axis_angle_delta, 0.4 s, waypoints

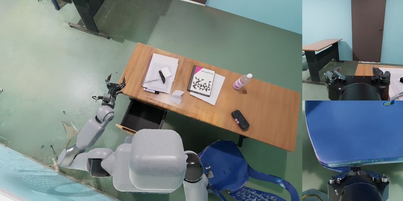R -63 -468 -361, 23 -25 -94, -92 -37 -13, 0. L 544 212 218, 97 -13 -22, -14 -99 -2, 88. Camera 48 -11 1218, 31 0 -95, 2 -100 1

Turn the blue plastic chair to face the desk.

right position: 8.9 -2.4 0.1; rotation: -0.03 -0.42 -0.91 10.1
